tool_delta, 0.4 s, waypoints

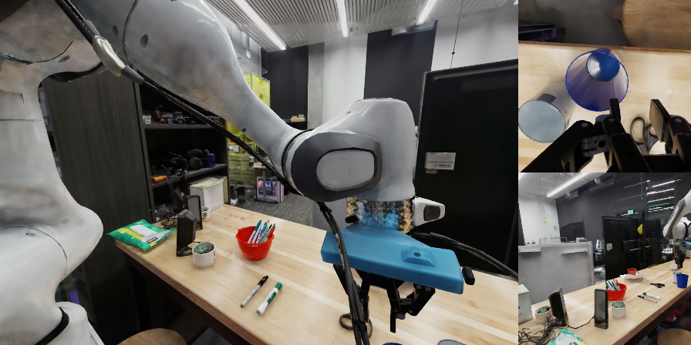R 192 307 286, 9 99 -5, -83 10 55, 34. Camera 473, 0 21 98, 100 2 0

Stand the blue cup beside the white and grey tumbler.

R503504496501501500501
